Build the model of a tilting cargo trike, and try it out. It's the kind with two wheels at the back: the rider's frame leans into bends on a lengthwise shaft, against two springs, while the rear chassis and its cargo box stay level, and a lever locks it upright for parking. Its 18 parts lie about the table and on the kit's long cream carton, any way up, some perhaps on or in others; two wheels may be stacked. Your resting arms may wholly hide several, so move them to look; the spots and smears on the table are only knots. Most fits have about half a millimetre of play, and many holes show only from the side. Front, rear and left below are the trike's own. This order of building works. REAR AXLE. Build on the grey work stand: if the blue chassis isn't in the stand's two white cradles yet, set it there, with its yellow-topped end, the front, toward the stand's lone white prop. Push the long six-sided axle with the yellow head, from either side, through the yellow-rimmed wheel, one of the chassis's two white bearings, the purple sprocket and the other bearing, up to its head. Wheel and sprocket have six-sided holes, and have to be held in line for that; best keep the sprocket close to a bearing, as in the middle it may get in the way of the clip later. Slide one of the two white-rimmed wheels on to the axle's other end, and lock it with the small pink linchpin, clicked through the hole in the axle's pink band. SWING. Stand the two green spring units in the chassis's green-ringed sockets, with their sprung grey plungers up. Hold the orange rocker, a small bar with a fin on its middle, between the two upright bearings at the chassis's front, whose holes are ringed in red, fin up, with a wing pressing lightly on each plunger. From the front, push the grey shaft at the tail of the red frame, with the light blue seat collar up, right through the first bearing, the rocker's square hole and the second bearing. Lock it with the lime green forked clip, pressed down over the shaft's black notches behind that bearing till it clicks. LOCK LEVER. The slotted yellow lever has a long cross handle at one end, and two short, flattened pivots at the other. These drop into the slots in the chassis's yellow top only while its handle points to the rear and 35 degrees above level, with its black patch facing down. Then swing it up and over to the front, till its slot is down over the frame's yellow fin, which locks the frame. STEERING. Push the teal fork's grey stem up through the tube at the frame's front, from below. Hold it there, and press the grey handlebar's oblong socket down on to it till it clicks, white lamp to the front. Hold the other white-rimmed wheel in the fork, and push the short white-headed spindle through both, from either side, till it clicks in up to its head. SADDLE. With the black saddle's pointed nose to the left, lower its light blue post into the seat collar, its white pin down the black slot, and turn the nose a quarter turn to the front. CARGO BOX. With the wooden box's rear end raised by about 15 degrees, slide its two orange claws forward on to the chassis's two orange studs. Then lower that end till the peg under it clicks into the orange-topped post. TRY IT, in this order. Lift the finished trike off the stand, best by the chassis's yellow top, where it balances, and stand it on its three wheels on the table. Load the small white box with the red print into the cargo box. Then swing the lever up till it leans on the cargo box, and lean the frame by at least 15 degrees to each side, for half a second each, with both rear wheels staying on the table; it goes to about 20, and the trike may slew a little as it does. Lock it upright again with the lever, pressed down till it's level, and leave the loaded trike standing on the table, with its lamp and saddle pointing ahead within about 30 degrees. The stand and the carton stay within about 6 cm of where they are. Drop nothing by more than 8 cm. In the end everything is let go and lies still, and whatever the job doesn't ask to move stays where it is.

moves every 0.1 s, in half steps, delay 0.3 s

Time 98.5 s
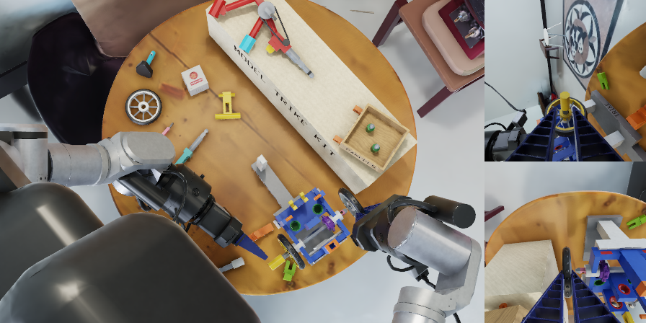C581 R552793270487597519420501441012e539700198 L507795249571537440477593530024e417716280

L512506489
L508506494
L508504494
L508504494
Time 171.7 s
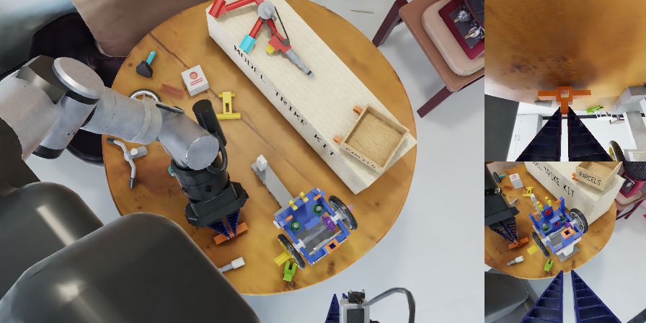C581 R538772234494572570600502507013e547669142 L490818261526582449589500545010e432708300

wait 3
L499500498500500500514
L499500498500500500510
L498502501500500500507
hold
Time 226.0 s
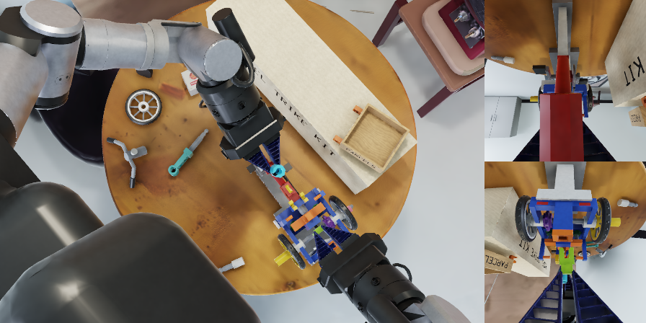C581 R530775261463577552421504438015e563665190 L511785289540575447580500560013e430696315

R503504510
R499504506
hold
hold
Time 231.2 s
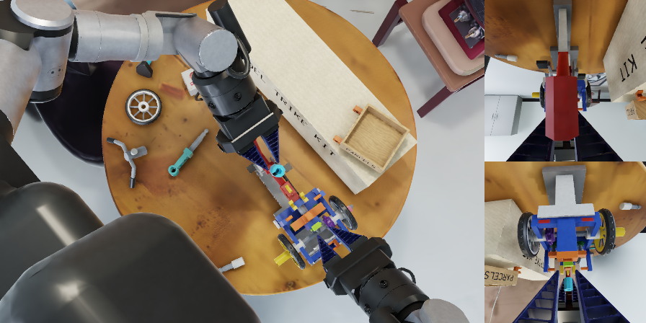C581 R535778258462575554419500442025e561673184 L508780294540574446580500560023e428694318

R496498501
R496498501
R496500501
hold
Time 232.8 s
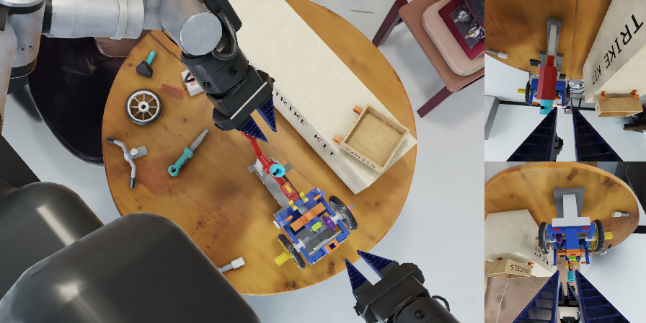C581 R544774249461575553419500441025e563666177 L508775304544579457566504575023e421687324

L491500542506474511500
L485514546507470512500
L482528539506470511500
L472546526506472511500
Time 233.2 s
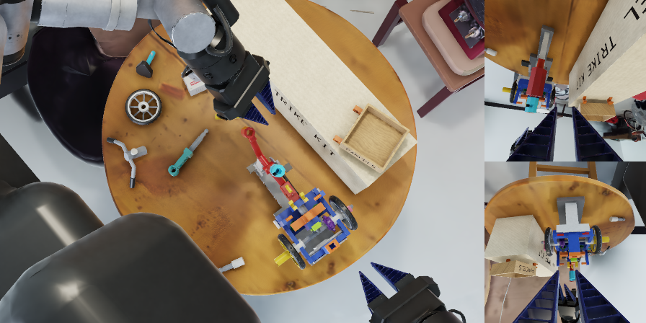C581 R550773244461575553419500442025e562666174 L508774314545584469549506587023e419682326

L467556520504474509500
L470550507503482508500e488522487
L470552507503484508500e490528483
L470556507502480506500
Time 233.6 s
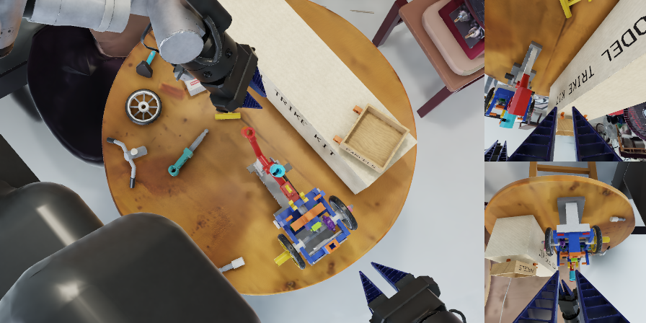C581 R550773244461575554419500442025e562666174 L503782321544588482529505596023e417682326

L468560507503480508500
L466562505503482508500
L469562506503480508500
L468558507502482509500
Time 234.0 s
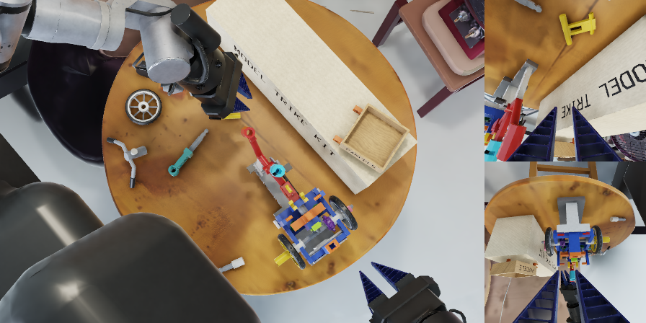C581 R550773244461575554419500442025e562666174 L498792323541590489517504598023e416687323

L480536503501490504500
L488530507502492503500
L490532503501492502500
L492530503501492502500
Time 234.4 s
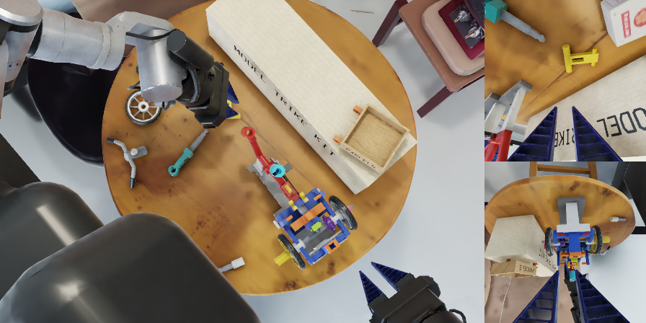C581 R550773244461575554419500442025e562666174 L492804324537593496504503600023e417693319

L491524504501494502500
L495518504501494502500
L495516504
L497512502
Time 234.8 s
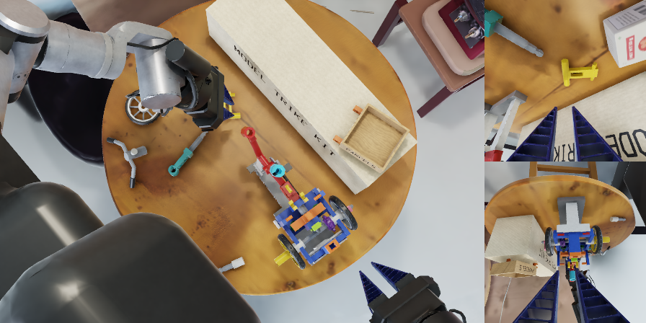C581 R550773244461575554419500442025e562666174 L490809324536593498500502600023e418696316

L497510502500496500500
L497510502e498512487
L497510500501498502500
L495510504
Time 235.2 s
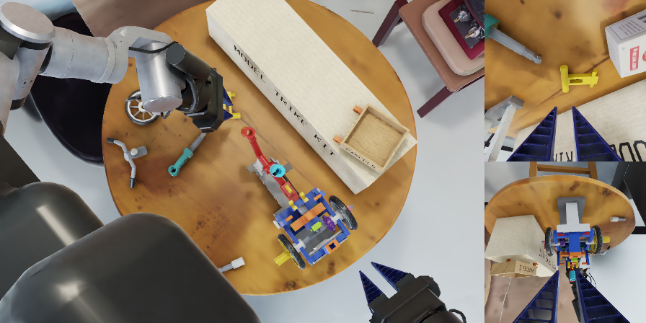C581 R550773244461575554419500442025e562666174 L490812325535594500497501600023e419697315

L498506501
hold
hold
hold
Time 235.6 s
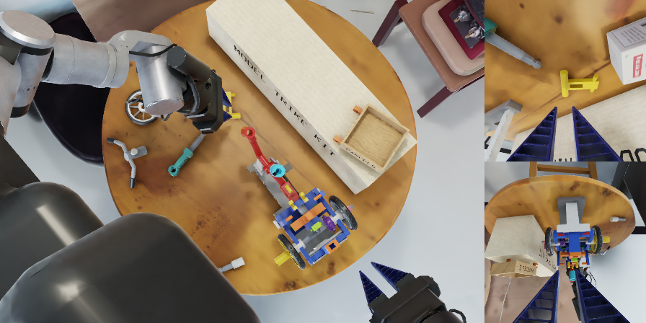C581 R550773244461575554419500442025e562666174 L489814325534594500496501600023e419699313

L507516500499498498500
L513528500
L511528502
L508522507
L505518504
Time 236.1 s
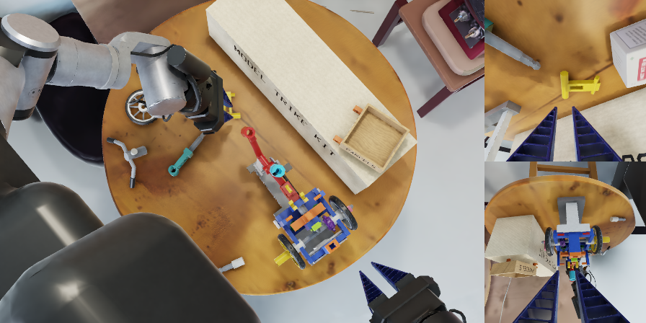C581 R550773244461575554419500442025e562666174 L490817324535594500496502600023e422701311

L502512503498498501500
L505510504
L506510505
L504510502
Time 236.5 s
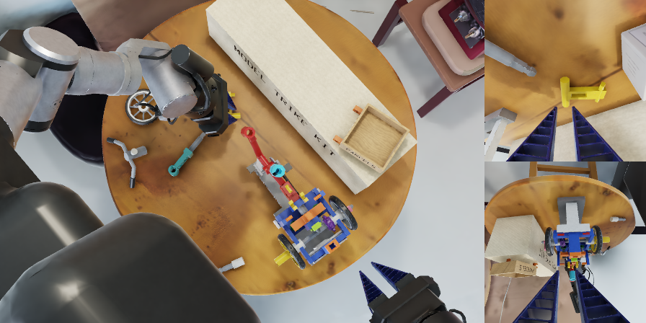C581 R550773244461575554419500442025e562666174 L492821324535594499495502600023e427703308

L502508503
L502508503
L504506502
L501504502500498500478
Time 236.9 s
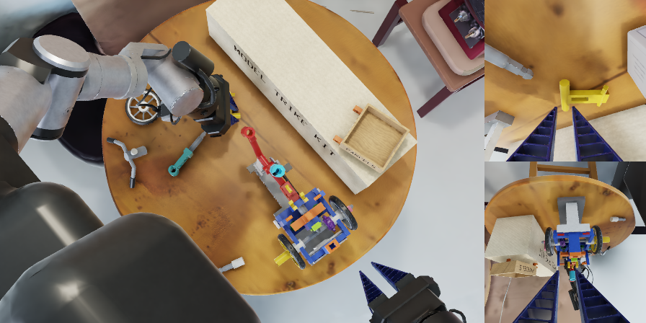C581 R550773244461575554419500442025e562666174 L493823325535594499495502600023e430704306

L501500502500500500478
L501500502500500500490
L501500502500500500490
L500500500500500500490
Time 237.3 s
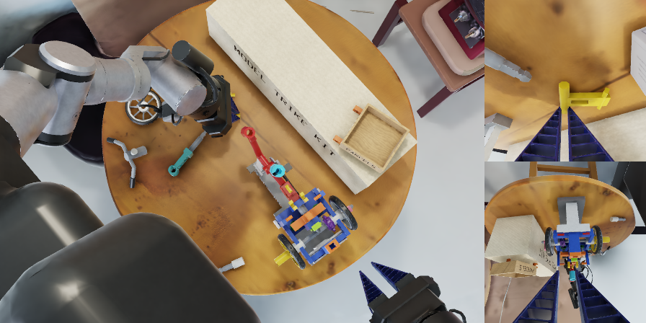C581 R550773244461575554419500442025e562666174 L493824325535594499495502600010e432705304

hold
hold
hold
hold
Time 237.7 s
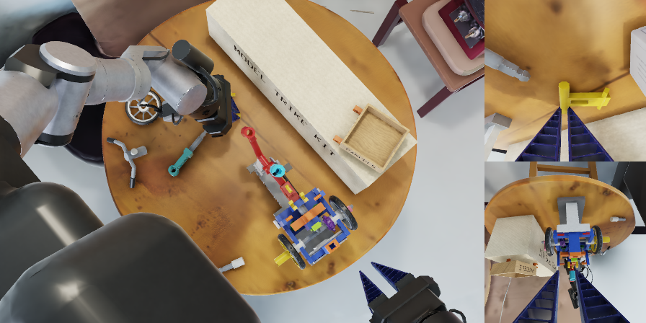C581 R550773244461575554419500442025e562666173 L493824325535594499495502600010e431705305

R487498502505508504500 L499476496
R487498502505508504500 L498474494
R477500502505510504500 L501460484497504500491
R474496512506518505500 L497458460491500504491
R460496507504522509500 L491458444487500510491
R460496507503522508500 L493462428484502509491
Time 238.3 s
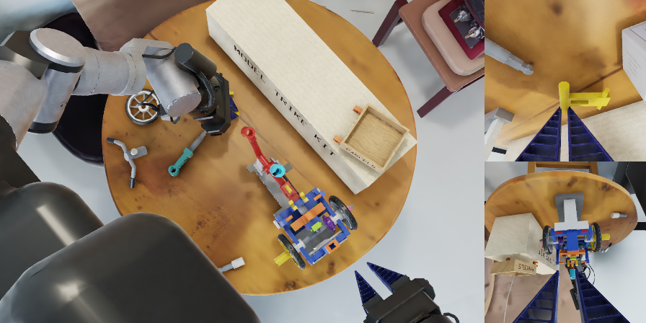C581 R548772246464573558416501446025e561668170 L493819324534594499494503600010e427702310

R474496505504512505500 L493478458492502506491
R474496505500512507540 L493482458490500507491
R473496510498520507540 L488478444486498511491
R460496510499520508528 L489470433486500511491
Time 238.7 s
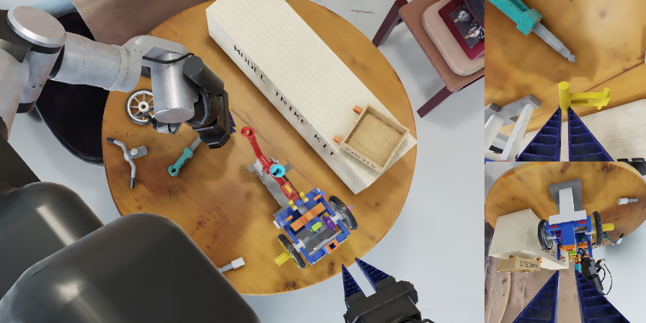C581 R542772247468569565410498457025e559669164 L491812314529595492494510599010e422698314

R472496506500512507509 L496480458492500506491e490502497
R475496504498512507500 L496480458490500507491e492504496
R470496507494516509500 L489476443486498511491
R459496509494518512500 L494472429483500510491
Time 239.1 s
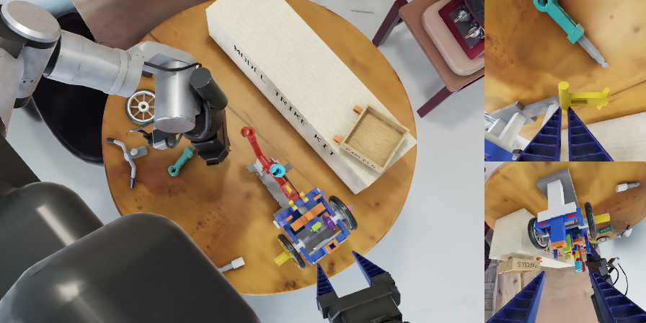C581 R536772249473568568405494468065e557672160 L488808303522596484492518598010e420697315

R475496506496512508500 L496482458489500506491
R472494509494510509500 L503478460489498508491
R470496510490514513500 L503470445485498514491
R458494511489514516500 L512464433482500513491
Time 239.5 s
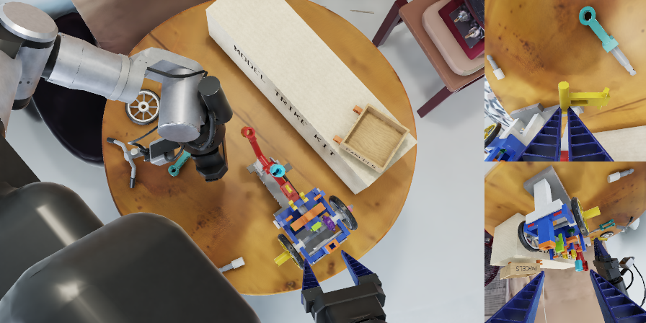C581 R530771250476569568403486480066e554674156 L487803292515596475490527596010e421697315

R457496510486512515500 L520462437478500514491
R456494511485512516500 L527460442479498516491
R458494511486510515500 L527466457482498513491e539510486
R458494511486506515500 L530466457481498514491e546510481
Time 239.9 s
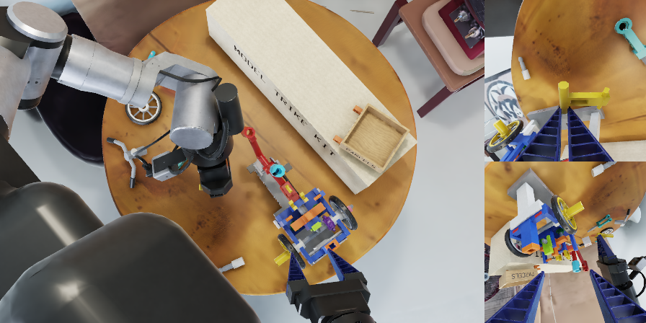C581 R524771251476572565403477490066e553676156 L487798281506593464486536592010e424697315

R456496511483506518500 L537462460479496518491
R461494512486504515500 L539466466482498513491
R462496509486500515500 L537468470484498512491
R463498508485500516500 L530470467484498515491
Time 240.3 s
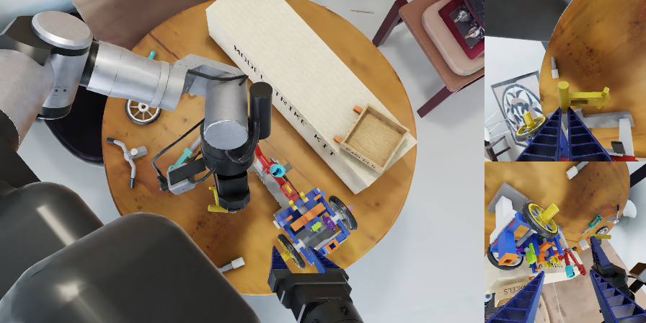C581 R516771253472576558406465501066e555676160 L492790270495587450480548585010e434699312

R469498508487500512500e508502531 L533470470485498514491
R481502504489500508500e502506519 L523480480490498510491
R482506509493500508500 L512492493495498504491
R483510510495498506500 L504498499
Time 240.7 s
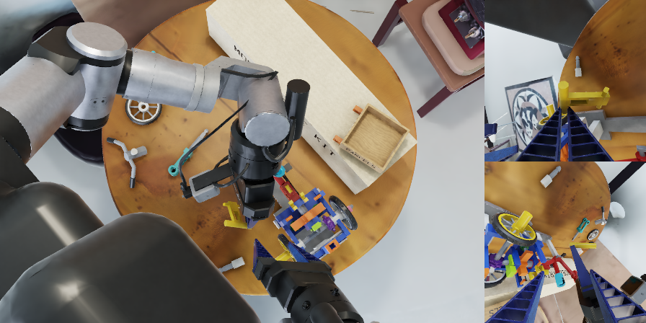C581 R507770255463578550411454506066e558676169 L499782262486578439473557578010e446698308

R482510506494498505500
R488508507495498504500
R489506506
R492506503497500502500
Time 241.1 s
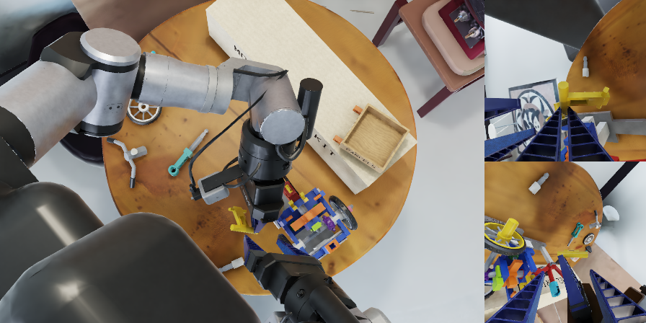C581 R503771257459579546414450508066e558677173 L501781261486576437471558577010e449698306

R492506503
R492506503497498502500
R492506503
R495504504498500501500
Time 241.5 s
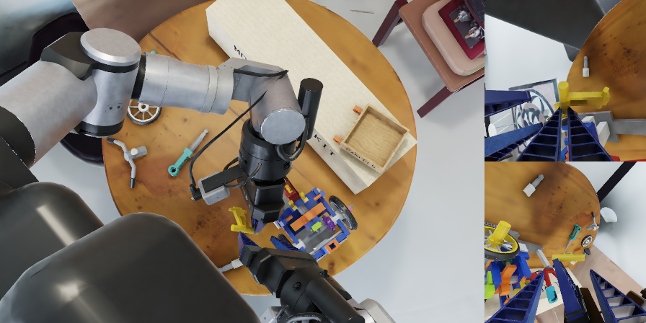C581 R501772258457578544415448509066e558678177 L501781261486576437471558576010e450698306

R497504500
hold
hold
hold
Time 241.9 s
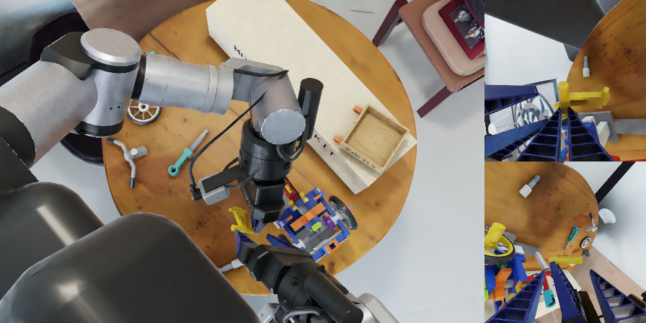C581 R500773259455578543416447509066e558679179 L501781261486576437471558576010e450698306

hold
R495510504
R490518507498500501500
R490518507
R495516506
R496512505
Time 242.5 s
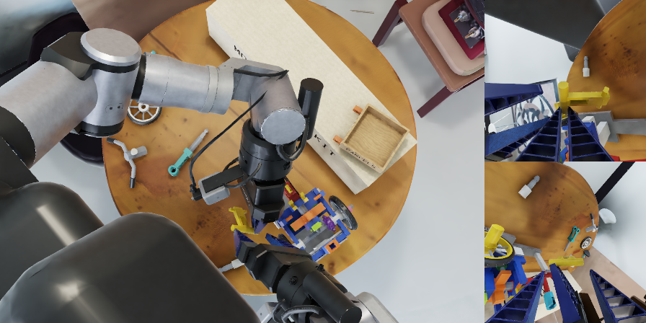C581 R499775260455578543416446510066e557680180 L501781261486576437471558576011e450698306

R496508505
R495508504
R496508505
R498508507
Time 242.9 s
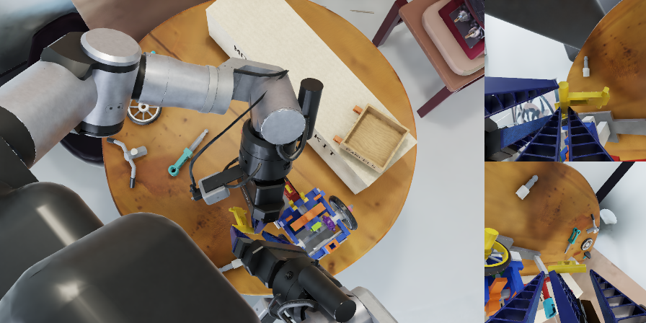C581 R498777261455578543416446510066e556682181 L501781261486576437471558576011e450698306

R498506507
R500504503500498500460
R501502502500500500460
R501500502499500498460
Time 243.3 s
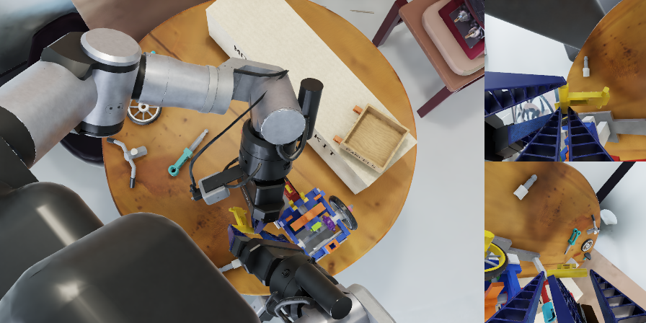C581 R497779262455578542416446510066e556684182 L501781261486576437471558576011e450698306

R501498502499500498460
R501498502500498500460
hold
Re499502496
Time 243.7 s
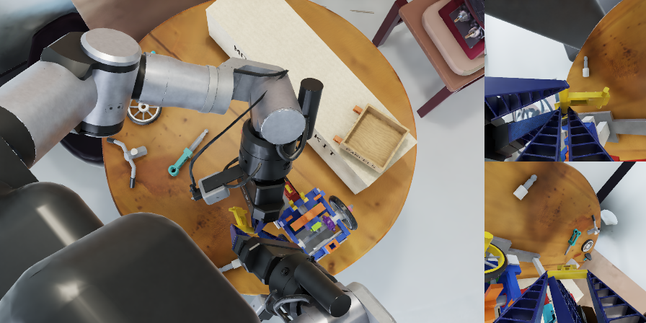C581 R497779262455579542416446510053e555684183 L501781261486576437471558576010e450698306

Re498504494
hold
hold
L498500501500500500514
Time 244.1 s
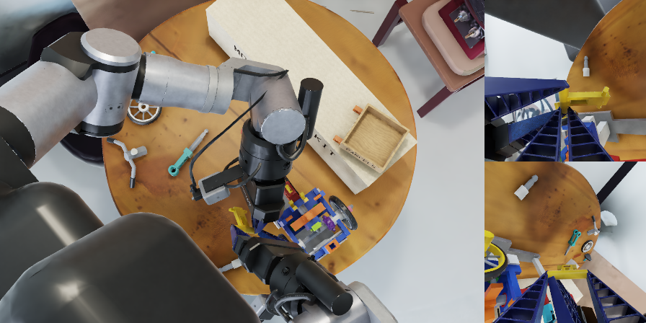C581 R497779262454579541416446510053e556684183 L501781261486576437471558576010e450698306

L498500501500500500509
L500500500500500500506
hold
hold
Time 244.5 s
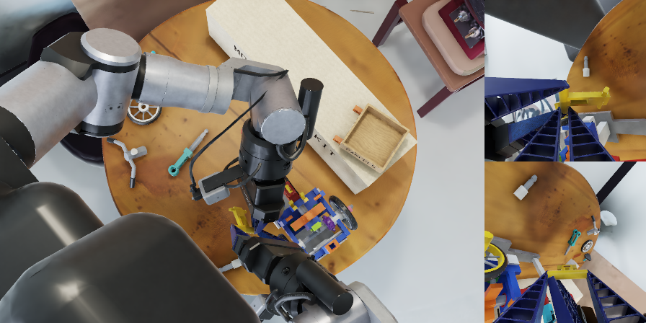C581 R497779262454579542416446510053e555684183 L501781261486576437471558576020e450698306

hold
L503478520
L506454538
L508466531
L503490508
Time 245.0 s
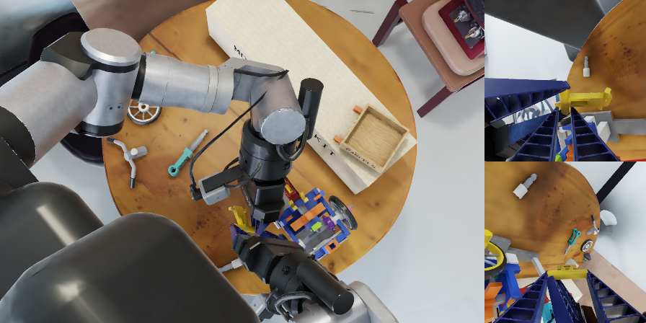C581 R497779262454579542416446509053e555684183 L501780262485576437471558576019e449697307

L499500498
hold
R511498502504494495490 L483498518
R522494503506486488490 L469496536
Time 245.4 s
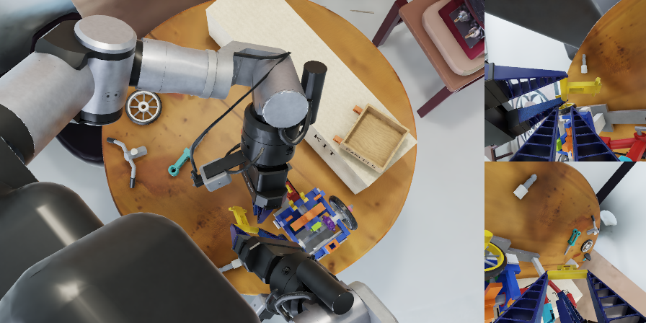C581 R497779262454579542416446509053e556683183 L502775266486576437471558576019e448695310

R532490506508482484490 L459496551
R533488508508478484490 L457494553
R528490504508480487490 L461496547
R532492506506482485490 L461496544
R532492503507480482490e510476510 L457494550
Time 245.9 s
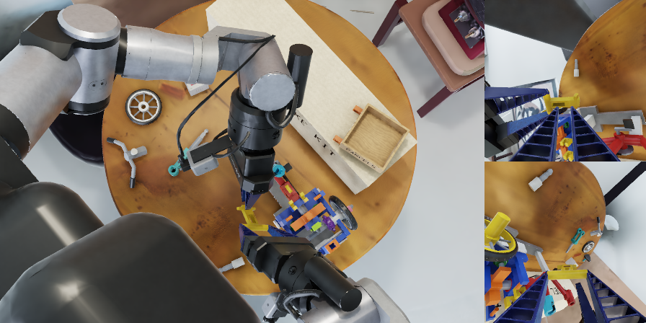C581 R501778263457581540412453498053e558680186 L496775273486576437471558576019e443694314

R530490507508482484490e508482504 L461496547
R529490506508482487490 L462496546
R532488509508478484490 L457496550
R533490508506482485490e506486501 L460496550
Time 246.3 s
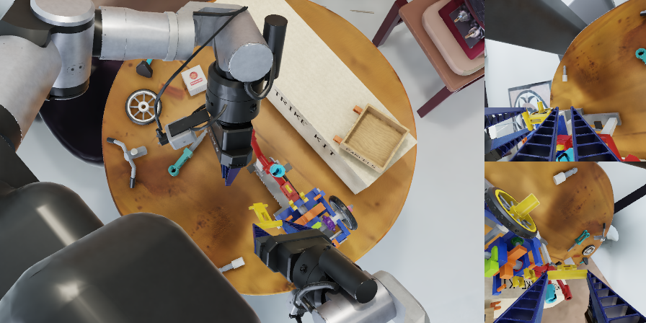C581 R509776264461583539408465482053e561672190 L486774285486576437471558576019e435692318

R532490506506482485490e503494488 L459496549
R531490504508482487490 L461496547
R528490507506484488490 L462498546
R519496506504492492490 L478498527
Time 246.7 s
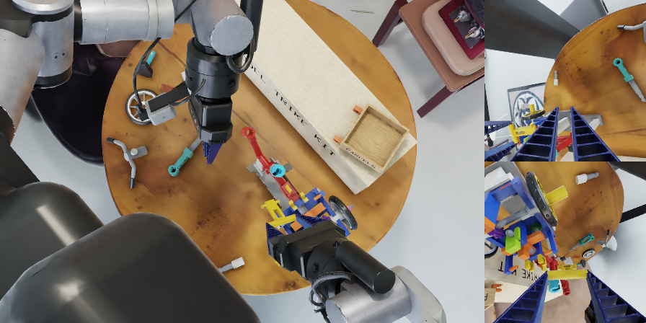C581 R515774265464586537409477466053e562668192 L478773294486576437472558576019e430689321

R521494504504488489490e499504486 L491500512
R528492504506482485490e500504483
R529490508506484488490
R516494505504490492490
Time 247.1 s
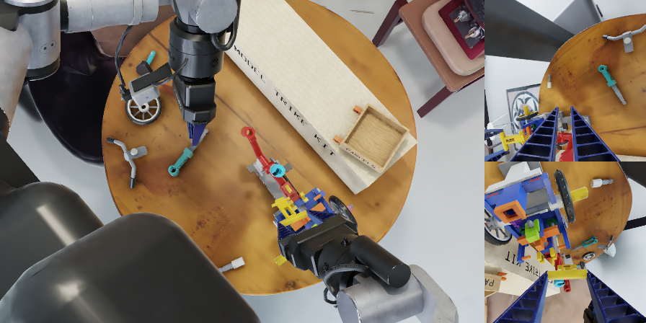C581 R519772266467587537411484458053e563666192 L473772300486576437471558576019e427688323

R516500505505494494490
R511504502504492495490
R513506500501492494490
R511506502501494494490e498510494
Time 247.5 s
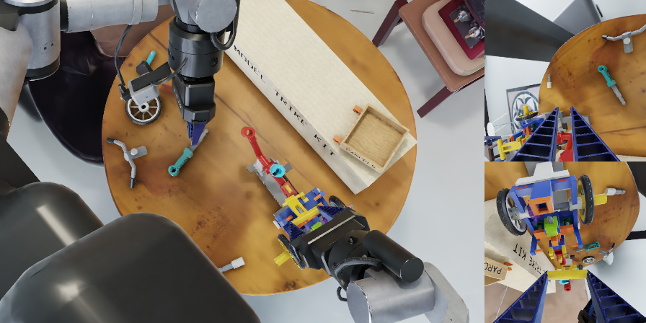C581 R523771267470588538415493448053e563666190 L473772300486576437471558576019e427688323

R510504503504494495490e497512492
R510504503504494495490
R512504503502494496490
R505502504
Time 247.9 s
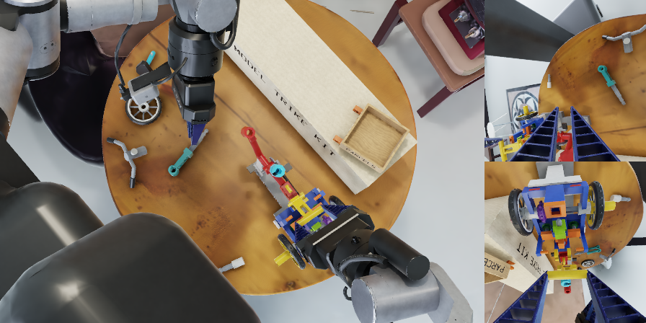C581 R526772267471588538418498443053e563667190 L473772301486576437471558576019e427688323

hold
hold
hold
hold
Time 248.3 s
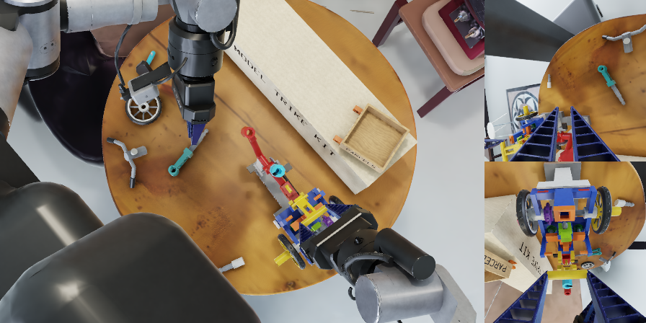C581 R527773267472588538419499441053e562668190 L473772301486576437471558576019e427688323

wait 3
R500508500
R502516499
R500520497
R500518497
R499510498
R500508497
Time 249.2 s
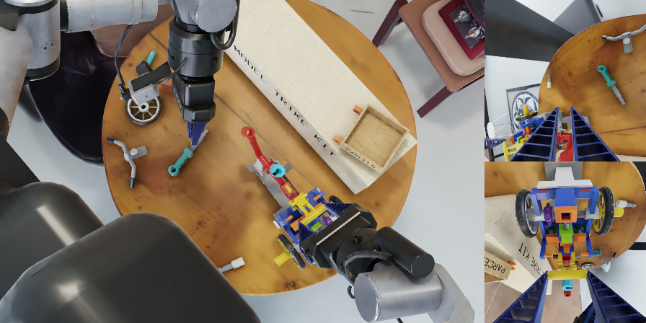C581 R527775268472588538419500441053e562669190 L473772301486576437471558576019e427688323

R499510498
R499512498
R499512498
R499512498
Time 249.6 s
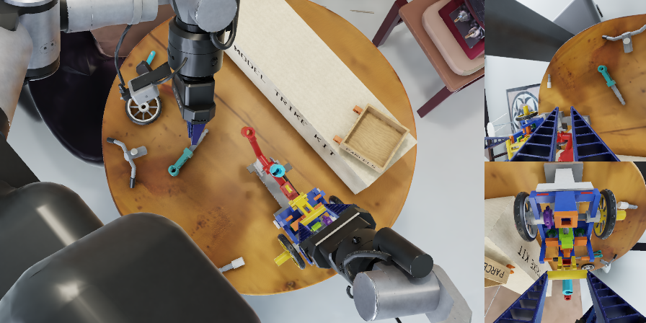C581 R527777268472588538419500441053e561671191 L473772301486576437471558576019e427688323

R499510498
R500506500
hold
hold
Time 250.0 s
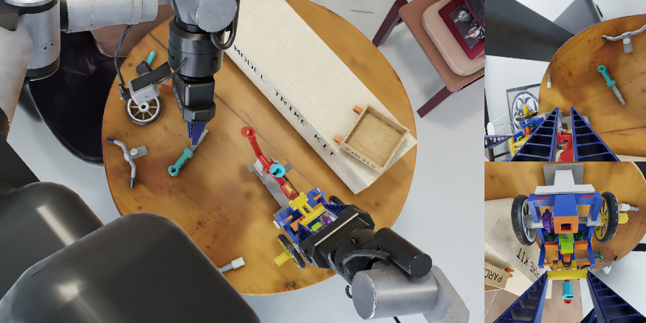C581 R527779268472588538419500441053e561672191 L473772301486576437471558576019e427688323

hold
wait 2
R498496501489502488509
R497490502476500481500
R494484509472496476500
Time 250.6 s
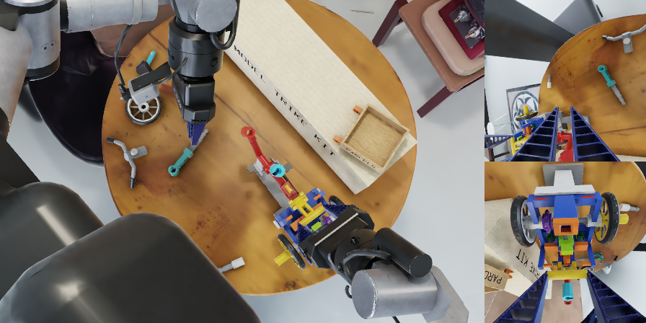C581 R527779268472588538419500441053e561671193 L473772301486576437471558576019e427688323

R493484510472496476500
R491486512473498478500e479498566
R492486513473498478500e472502569
R487486520481500484500
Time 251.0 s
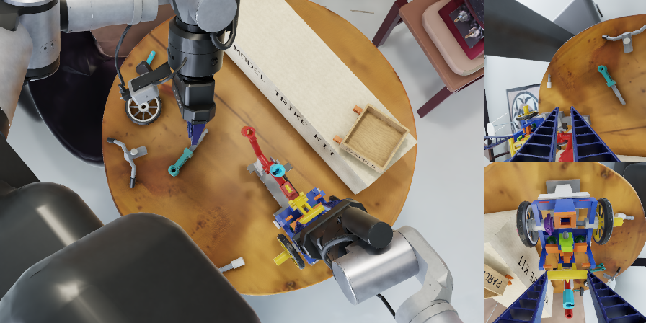C581 R527778268484596522419500442054e560668202 L473772301486576437471558576019e427688323

R484484525488500491500
R482490526494500495500
R480492530496500498500
R482498529496500498500
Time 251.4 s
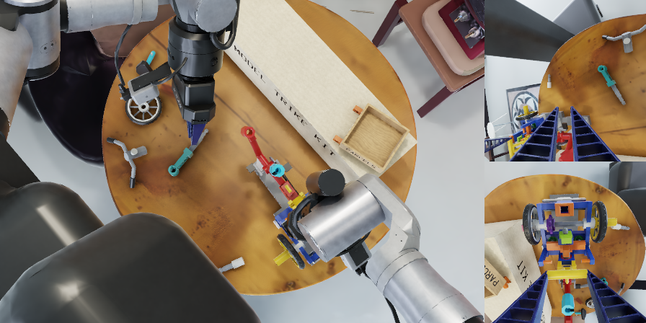C581 R525776270497600505419501441054e555668215 L473772301486576437471558576019e427688323

R482500529
R482506526498500497500
R484512525
R484518522496500498500
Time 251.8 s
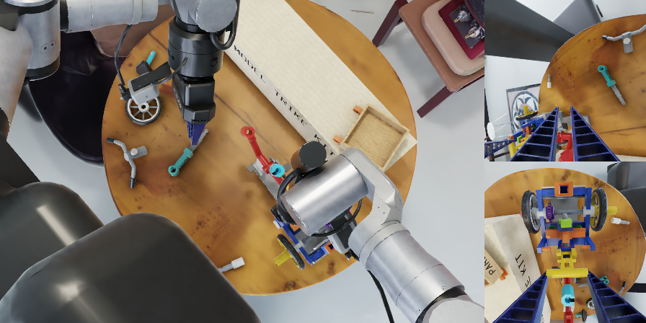C581 R520775277499600502419500441054e550669223 L473772301486576437471558576019e427688323

R487520520495500496500
R489524516
R491526512e473530510
R496518505499500498500e482524503
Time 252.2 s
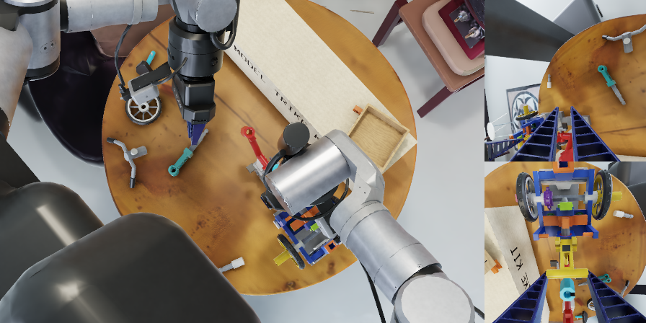C581 R517778282501600499419501441054e544672228 L473772301486576437471558576019e427688323

R498516501
R500518500
R500518500
R502512499
